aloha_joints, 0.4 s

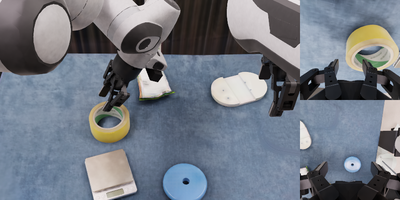R joints 0 -41 1 -152 0 112 45, 335 -243 316, 2 0 -100, -100 -1 -2, 85. L joints -11 35 -15 -103 34 111 -14, 543 100 68, -15 49 -86, -97 -26 2, 48. Camera -136 -17 835, 66 0 -75, 0 -100 0
[-0.191, 0.615, -0.261, -1.800, 0.592, 1.937, -0.252, 0.57, 0.005, -0.713, 0.010, -2.657, 0.004, 1.957, 0.791, 1.00]

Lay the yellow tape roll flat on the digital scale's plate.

[-0.190, 0.637, -0.257, -1.803, 0.603, 1.981, -0.265, 0.56, 0.005, -0.713, 0.010, -2.657, 0.004, 1.957, 0.791, 1.00]
